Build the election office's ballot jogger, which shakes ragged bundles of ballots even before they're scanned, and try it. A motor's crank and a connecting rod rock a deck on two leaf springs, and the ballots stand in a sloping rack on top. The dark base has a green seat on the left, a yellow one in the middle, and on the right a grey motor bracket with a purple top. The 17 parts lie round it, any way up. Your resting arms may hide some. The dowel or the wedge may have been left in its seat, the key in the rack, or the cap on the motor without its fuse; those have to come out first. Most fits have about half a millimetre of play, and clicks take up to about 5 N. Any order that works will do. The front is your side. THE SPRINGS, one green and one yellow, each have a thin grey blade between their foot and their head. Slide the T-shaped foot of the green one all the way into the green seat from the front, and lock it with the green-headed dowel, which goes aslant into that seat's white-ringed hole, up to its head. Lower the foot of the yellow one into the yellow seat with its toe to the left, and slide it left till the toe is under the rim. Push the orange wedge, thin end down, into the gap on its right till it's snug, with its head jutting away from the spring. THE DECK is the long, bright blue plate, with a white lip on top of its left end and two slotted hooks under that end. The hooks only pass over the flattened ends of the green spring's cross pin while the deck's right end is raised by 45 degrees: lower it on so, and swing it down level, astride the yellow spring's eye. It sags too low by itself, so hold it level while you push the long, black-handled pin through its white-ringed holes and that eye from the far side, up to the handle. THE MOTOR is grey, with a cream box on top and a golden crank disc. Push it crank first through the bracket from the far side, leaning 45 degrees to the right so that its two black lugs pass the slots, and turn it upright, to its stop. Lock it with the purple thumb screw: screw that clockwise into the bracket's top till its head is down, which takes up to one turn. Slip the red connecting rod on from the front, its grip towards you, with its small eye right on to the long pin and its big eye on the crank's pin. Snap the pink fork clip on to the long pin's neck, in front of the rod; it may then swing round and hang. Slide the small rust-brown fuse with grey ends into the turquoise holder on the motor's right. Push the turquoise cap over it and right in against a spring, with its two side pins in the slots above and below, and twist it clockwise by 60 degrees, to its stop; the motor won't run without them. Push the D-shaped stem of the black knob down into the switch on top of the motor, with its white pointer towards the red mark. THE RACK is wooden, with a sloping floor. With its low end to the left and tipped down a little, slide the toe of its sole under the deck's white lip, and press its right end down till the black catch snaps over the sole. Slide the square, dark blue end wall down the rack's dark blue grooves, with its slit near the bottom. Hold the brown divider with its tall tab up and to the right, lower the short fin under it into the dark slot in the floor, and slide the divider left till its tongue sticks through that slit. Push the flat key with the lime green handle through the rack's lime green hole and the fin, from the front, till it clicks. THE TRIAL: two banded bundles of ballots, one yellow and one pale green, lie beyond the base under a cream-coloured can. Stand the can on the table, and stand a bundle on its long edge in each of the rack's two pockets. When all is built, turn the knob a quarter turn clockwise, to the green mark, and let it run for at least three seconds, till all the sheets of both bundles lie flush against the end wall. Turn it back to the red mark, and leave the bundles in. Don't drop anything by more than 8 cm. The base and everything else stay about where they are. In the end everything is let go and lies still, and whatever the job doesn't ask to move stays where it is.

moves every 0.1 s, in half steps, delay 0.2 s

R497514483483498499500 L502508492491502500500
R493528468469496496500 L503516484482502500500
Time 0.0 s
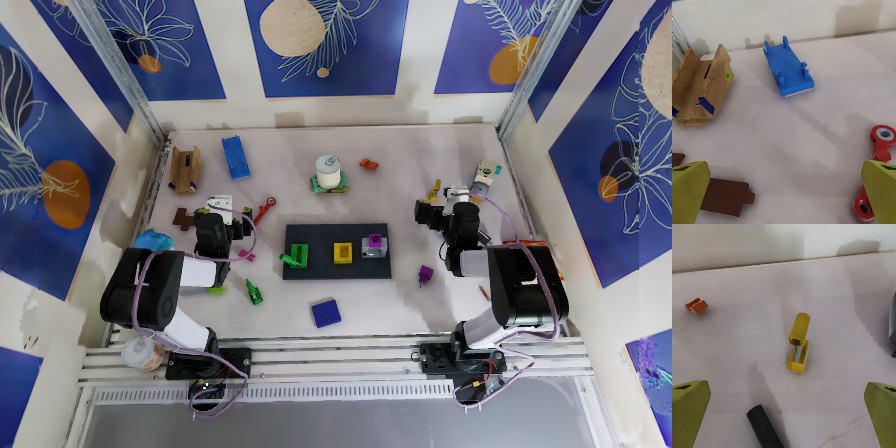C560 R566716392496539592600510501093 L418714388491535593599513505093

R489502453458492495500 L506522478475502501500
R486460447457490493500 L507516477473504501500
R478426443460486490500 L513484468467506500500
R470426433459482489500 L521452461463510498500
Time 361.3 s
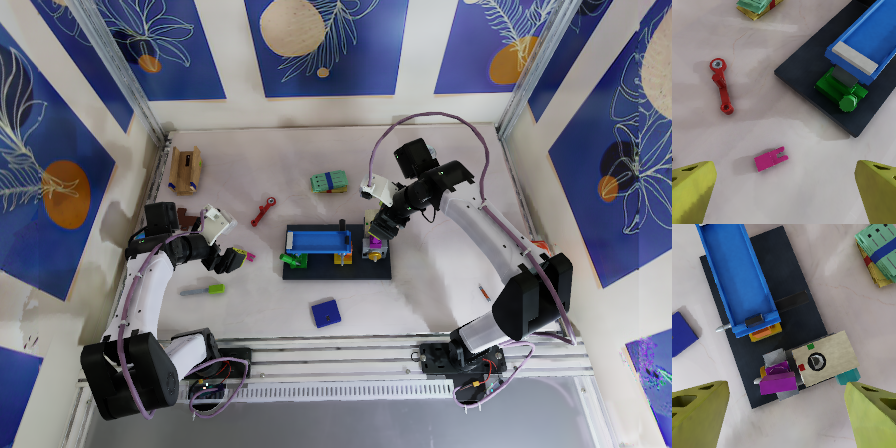C560 R519690362454587517537501593069 L433702355555570547566498425085

R536520466477484436500
R535518468477482436500
R529522472480482444500
R523528475482484449500
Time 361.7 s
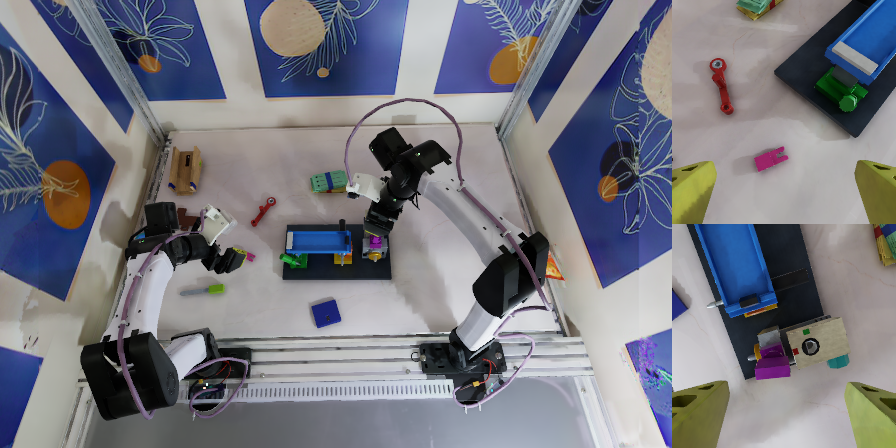C560 R518689363476596512530495595069 L433702355555570547566498425085

R521538475481488460500
R521540475481492469500
R520540476483494476500
R517536477483496481500
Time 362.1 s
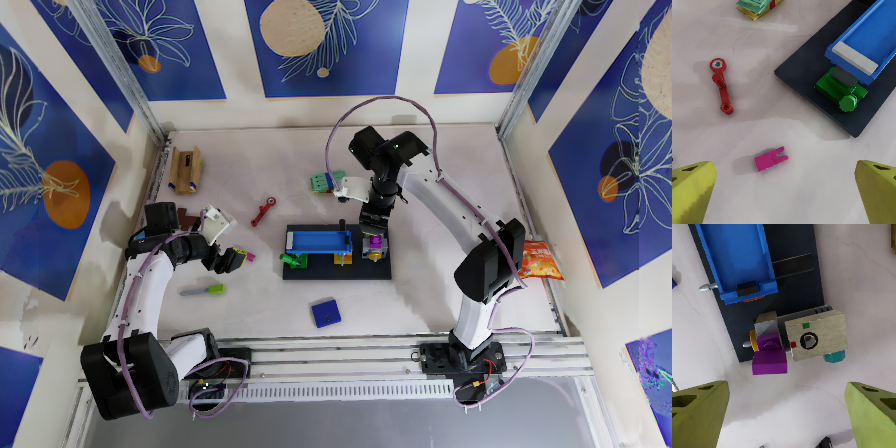C560 R517690363491599509523493597069 L433702355555570547566498425085

R516534476484496482500
R516538475482496482500
R517540473482496482500
R518540471482496482500
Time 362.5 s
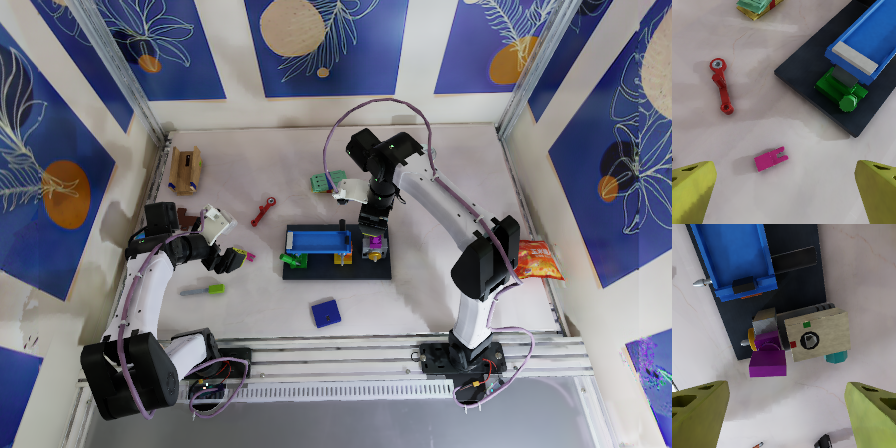C560 R518692364493599508523494597069 L433702355555570547566498425085

R518540471482496482500
R518538471482496482500
R517538473482496482500
R517538473482496482500
R517532473483496485500
R517518477488498488500
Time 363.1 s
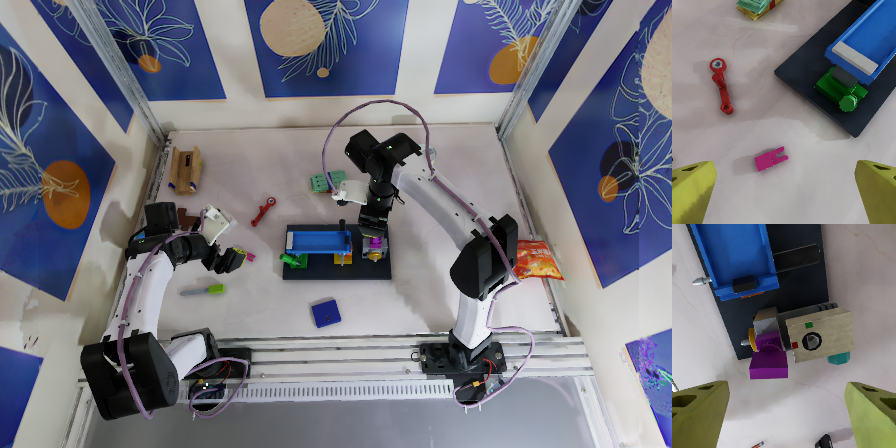C560 R518694363495600506522495597069 L433702355555570547566498425085

R511504485494498495500
R508498493
R504498495
hold
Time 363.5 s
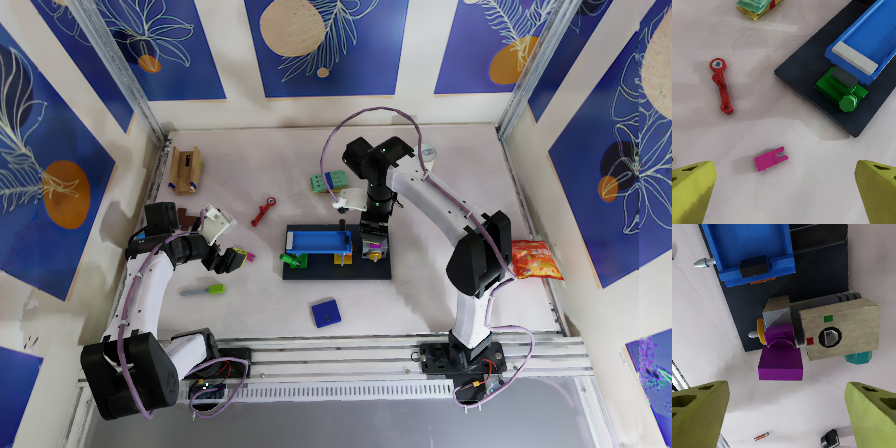C560 R520697361500600500521500598069 L433702355555570547566498425085

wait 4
R499496502
R499496502
R499496502
R499496502
R499500506
R500502509503504504500
R500510509504504506500
R498518508505504509500
R495520511506504510500
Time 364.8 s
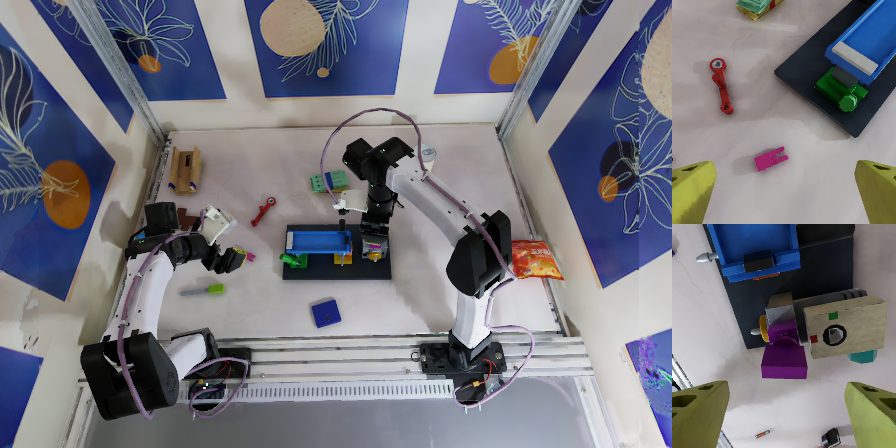C560 R520698360502600499520501598069 L433702355555570547566498425085

R491516518509504513500
R489514519511504514500
R487512518509502513500
R485506517510502511500
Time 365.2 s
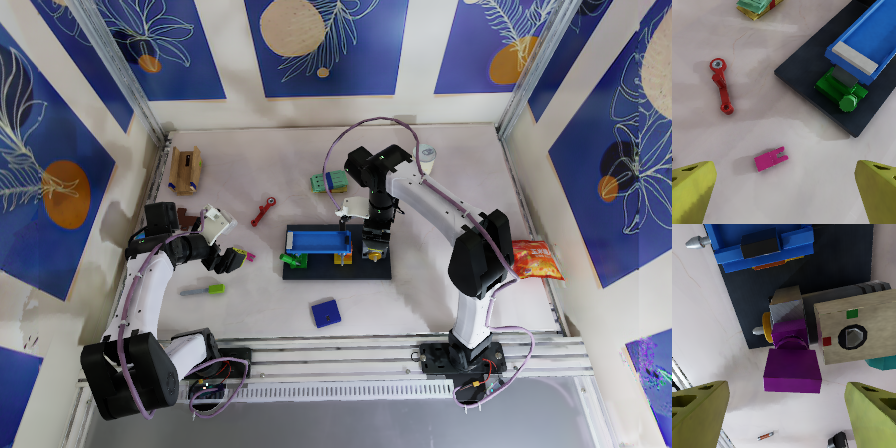C560 R522703358503600496521503598069 L433702355555570547566498425085

R483504516510502511500
R484506515508502511500
R487502514508502511500
R485500513508502511500
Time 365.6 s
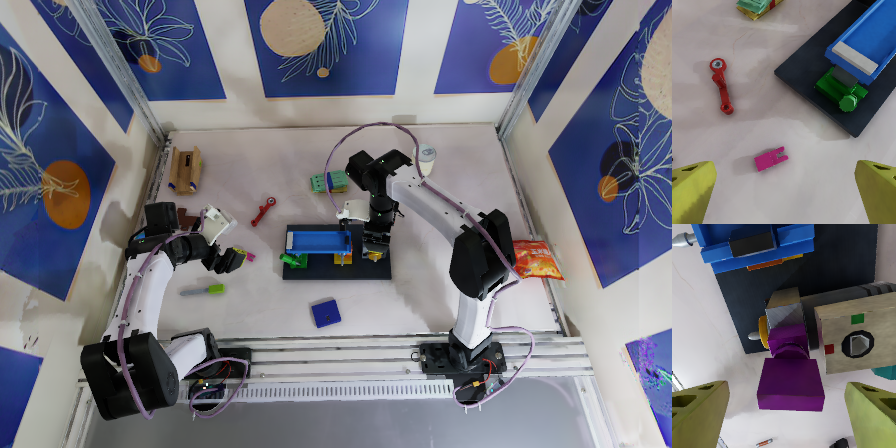C560 R522706358503600497521503598069 L433702355555570547566498425085

R486500511508502511500
R488498512506502510500
R488496512506502510500
R486492511508502511500
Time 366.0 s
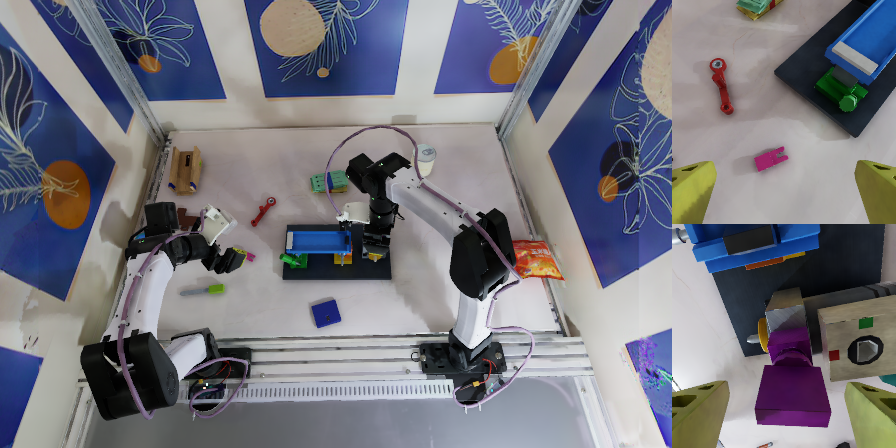C560 R522708358503600496521503598069 L433702355555570547566498425085

R486492511506502510500
R486492511506502510500
R487490514508502511500
R487490514508502511500
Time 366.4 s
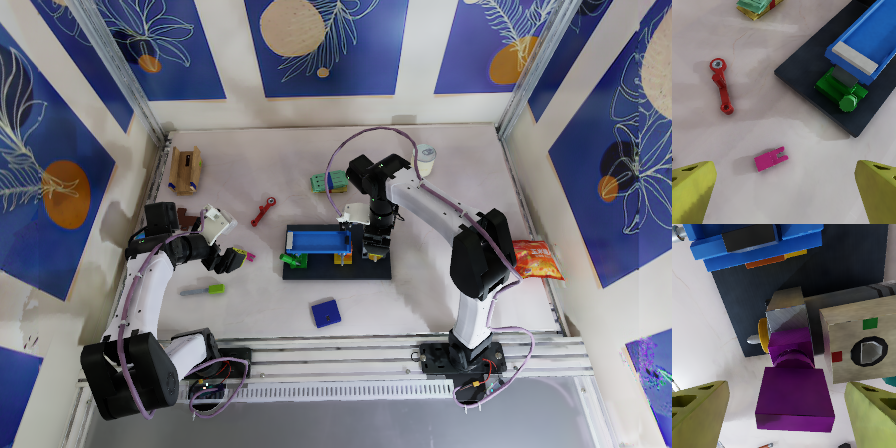C560 R523709358503600496521503598069 L433702355555570547566498425085

R486490511506502510500
R490494506503502508500
R494498504
hold
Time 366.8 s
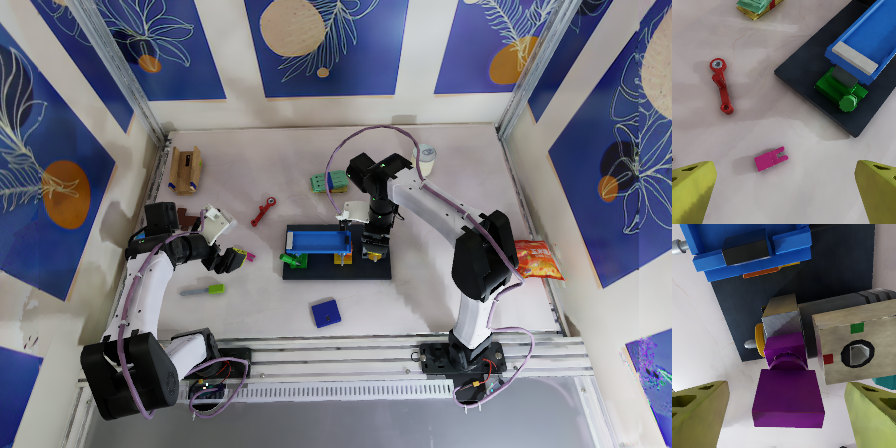C560 R521708359500600499521501598069 L433702355555570547566498425085

hold
hold
hold
R502500501501500498460
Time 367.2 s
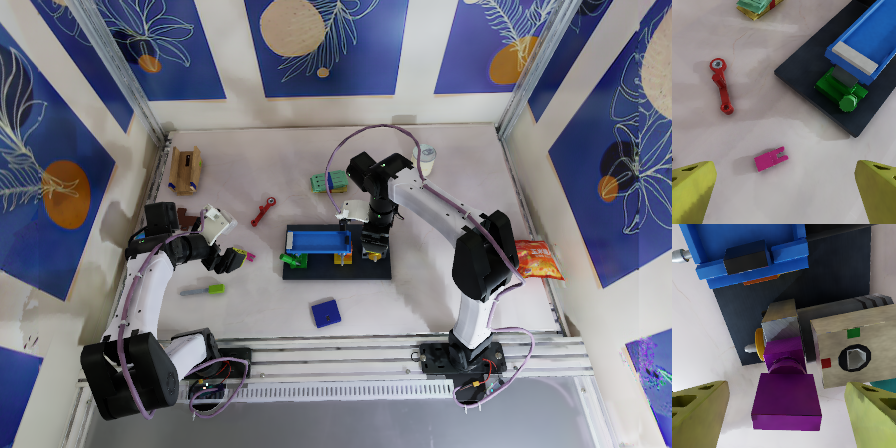C560 R521708359498600499521501598069 L433702355555570547566498425085

R502500501501500498460
R502500501501500498460
R502500501501500498466
R502500501501500498467
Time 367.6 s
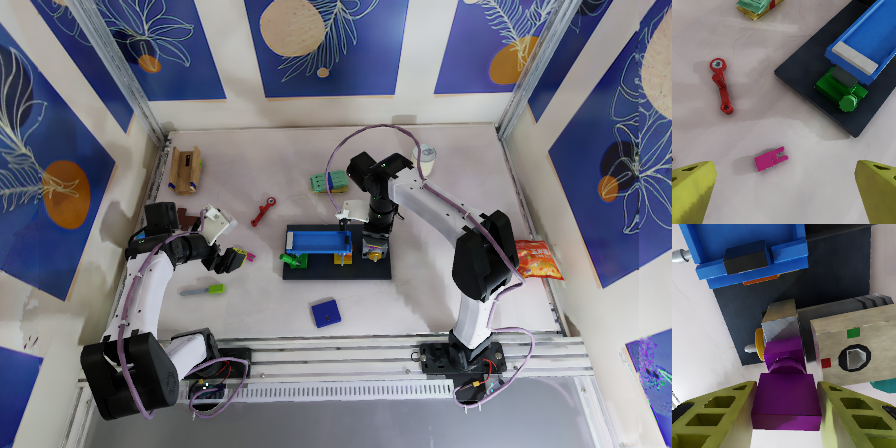C560 R521708359498600499521501598033 L433702355555570547566498425085

R502500501501500498467
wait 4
R500500500501508498490
R496500498501516498490
R496500498499530497490
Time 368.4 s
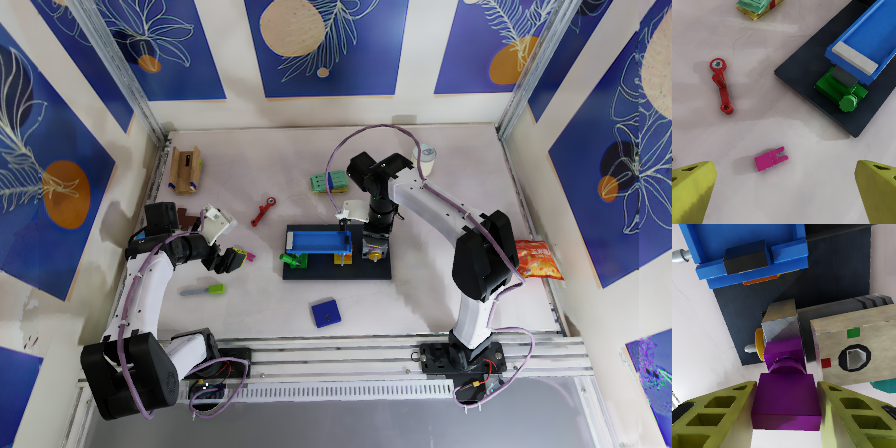C560 R521708359498600499522501598033 L433702355555570547566498425085

R498500499499540497490
R497500501500542496490
R497502501500542496490
R497502501500530496490
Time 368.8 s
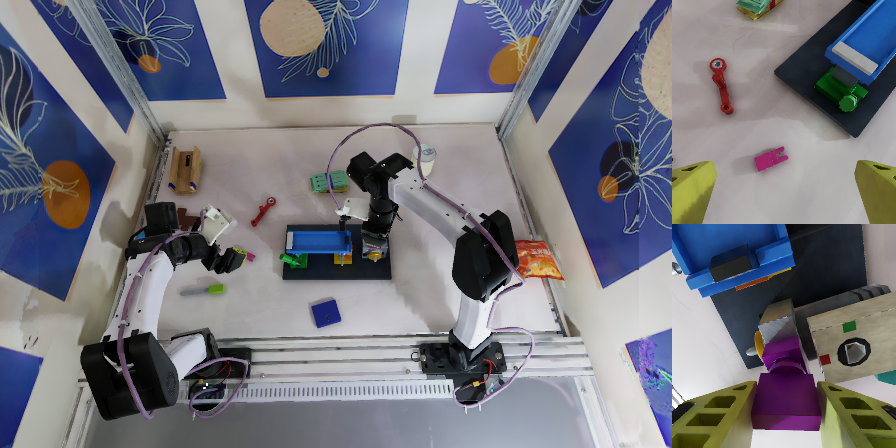C560 R521708359498600499534501594033 L433702355555570547566498425085

R496502500500520496490
R496502500500510496490
R496502500500506496490
R496502500
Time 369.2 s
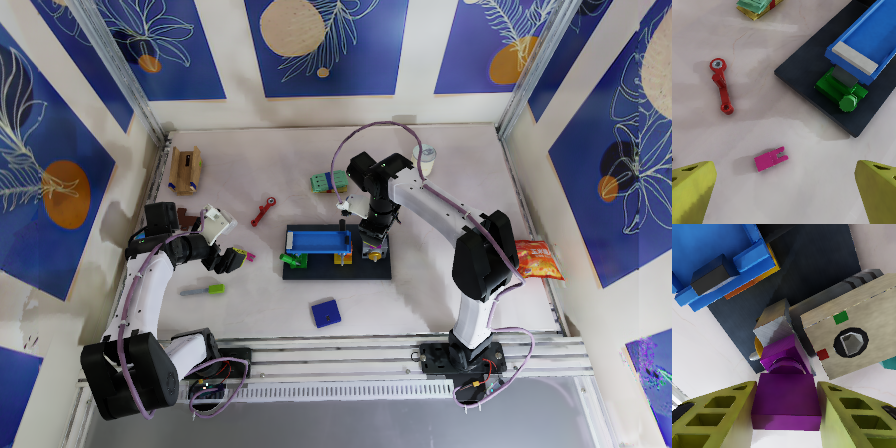C560 R521708359499600499547501588033 L433702355555570547566498425085

R496502500
R497502501
hold
R497504501
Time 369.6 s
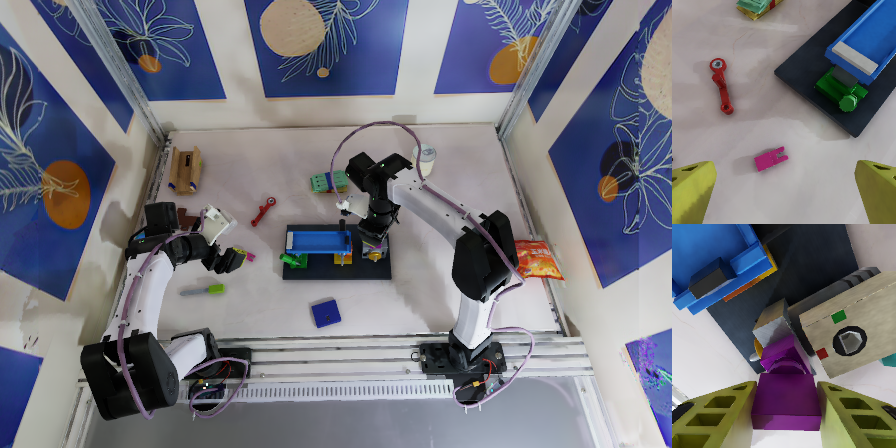C560 R520707359499600500549500587033 L433702355555570547566498425085

R497506501
R497506501
R497504501
hold
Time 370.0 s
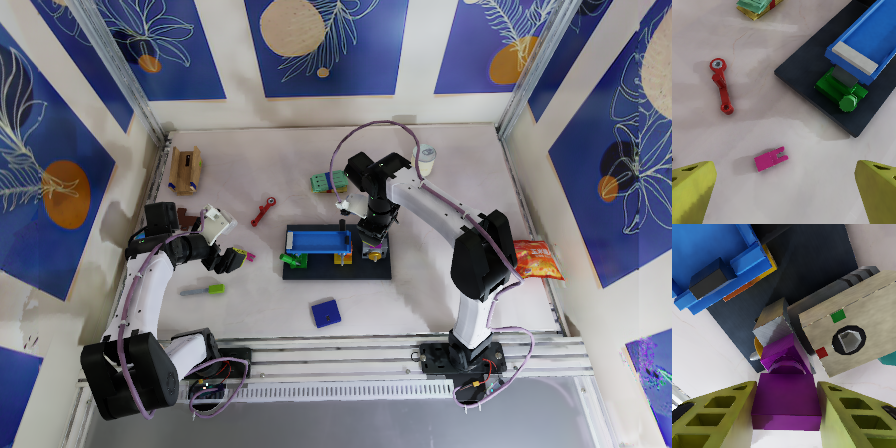C560 R520707359500600500549500587033 L433702355555570547566498425085

hold
hold
R498502499502516501490
R498504499500532500490
R498504499500570500490
